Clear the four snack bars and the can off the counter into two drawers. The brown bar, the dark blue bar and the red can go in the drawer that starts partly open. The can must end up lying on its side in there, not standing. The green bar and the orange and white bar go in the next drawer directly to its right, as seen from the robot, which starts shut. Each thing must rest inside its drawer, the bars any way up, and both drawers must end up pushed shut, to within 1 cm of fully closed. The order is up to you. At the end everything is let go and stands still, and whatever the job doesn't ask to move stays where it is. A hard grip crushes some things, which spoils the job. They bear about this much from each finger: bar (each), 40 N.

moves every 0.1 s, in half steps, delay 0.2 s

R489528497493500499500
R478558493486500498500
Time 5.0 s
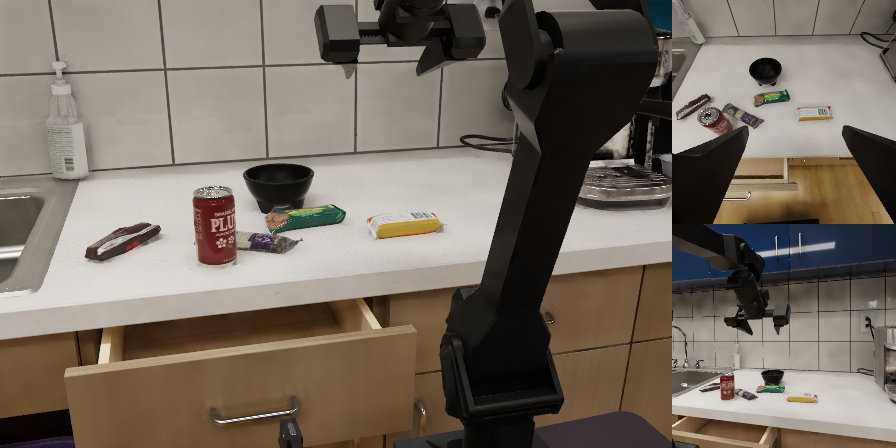C520 R512528457483567573597499523087

R463598490476498497500
R455622487470498498500
R451632483469498496500
R451632483470500495500
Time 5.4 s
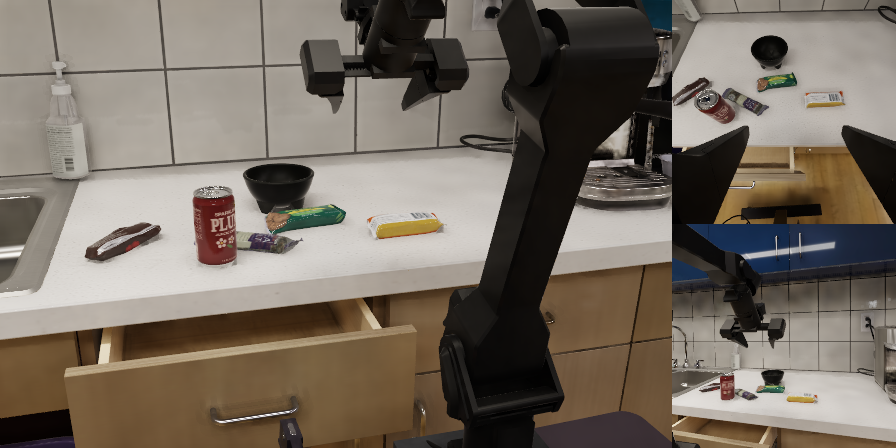C520 R506542455483575564597500525086

R451632483474500493500
R450632481476500492500
R451630483478500491500
R452628484480500492500
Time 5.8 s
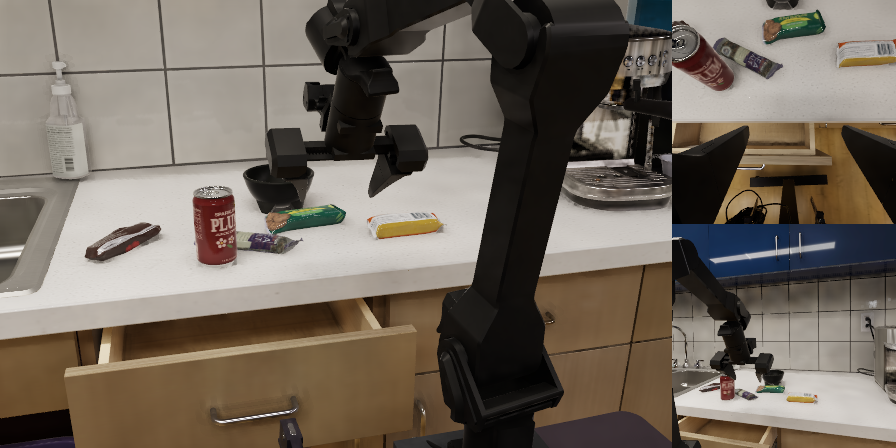C520 R496569451486587547597501526086

R462602492487500496500
R471578497491500496500
R485540501
R494514501
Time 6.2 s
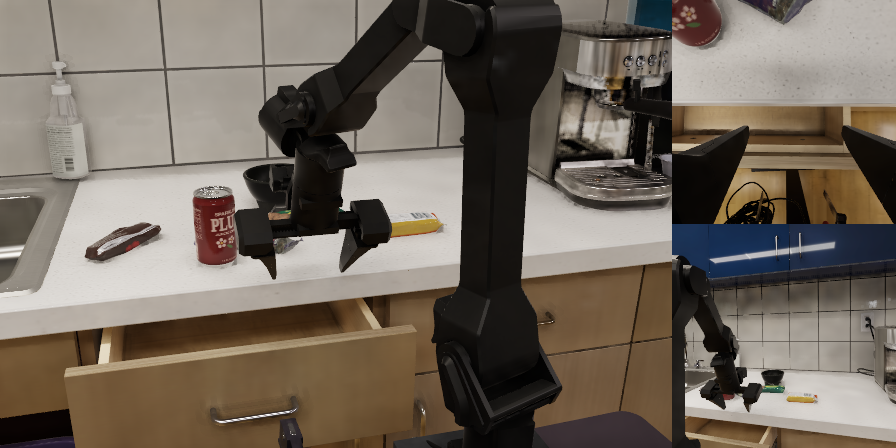C520 R488593448491593536597500526086

hold
hold
R501522502498502501500
R502546504496502500500
R502572504493502499500
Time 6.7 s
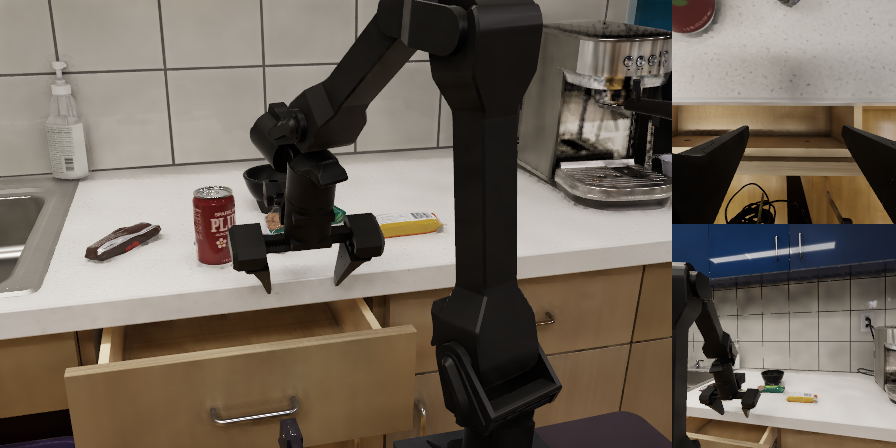C520 R487597448492593535597499526086

R500584504493502499500
R503576496492502497500
R504562491490500498500
R504534482490500498500
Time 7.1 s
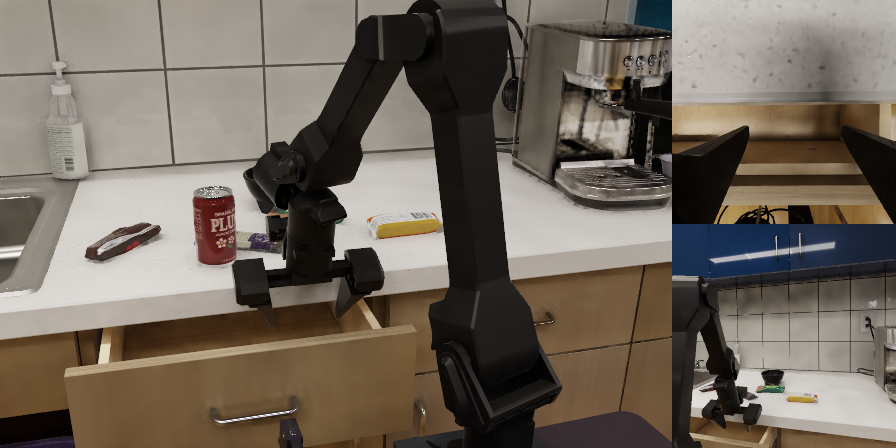C520 R487611448493595531597499524086

R505516475493500499500
R508504467493500499500
R510502463493500499500
R513502455493500499500
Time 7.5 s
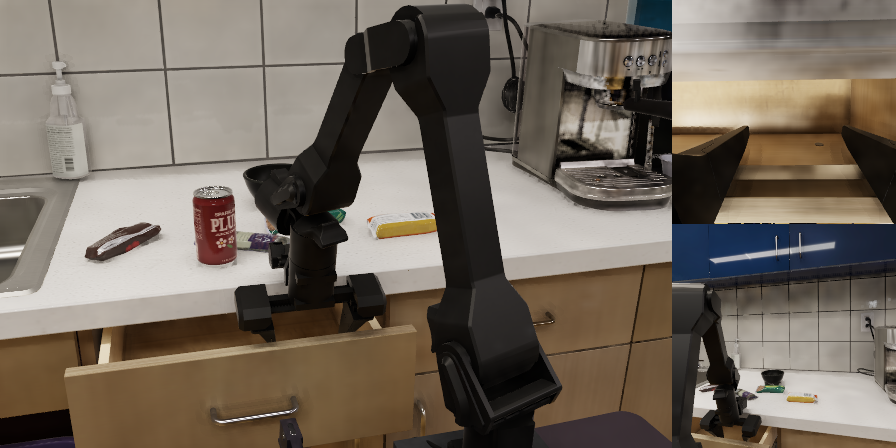C520 R488617445494597525597499524086

R515504445492500497500
R516504434492502497500
R518504426492502497500
R518504426492500497500
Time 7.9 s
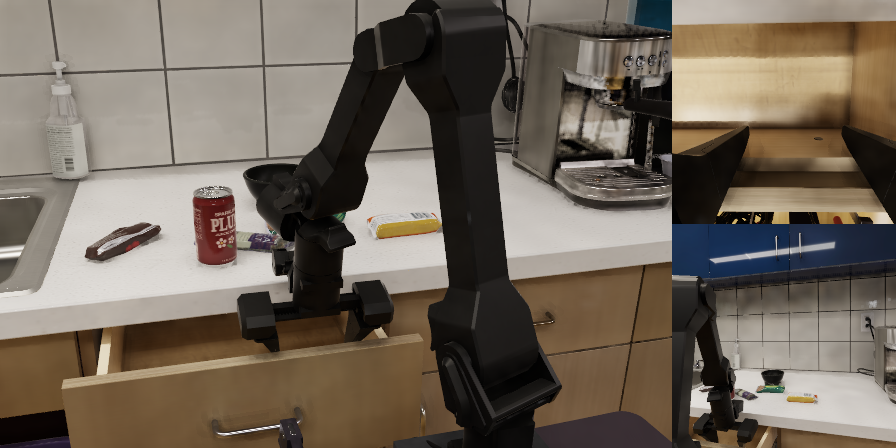C520 R490616436495597522597500525086

R516504431492500497500
R512502449495500498500
R509502464
R506502481
